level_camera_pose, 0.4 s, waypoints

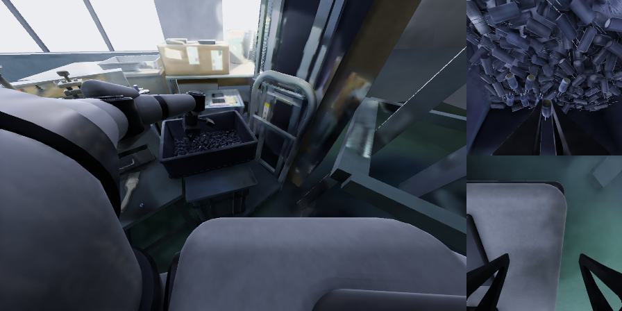R 259 765 91, -1 100 0, 100 1 0, 89. L -210 417 520, -20 98 -9, 41 0 -91, 11. Base. Camera 505, 0 72 70, 100 -1 0
R565691273499600500600501500089 L447604380480598491541500409011 B500500500

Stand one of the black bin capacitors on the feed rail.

R565691273499600501600501500089 L452594377494600493556497417000
